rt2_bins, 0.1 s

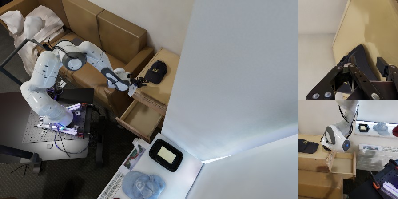R 656 284 64, 88 21 -43, -42 -10 -90, 43. Camera 622 -485 1258, 4 45 -89, 100 -7 0

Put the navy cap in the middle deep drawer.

0 132 131 127 128 131 129 116
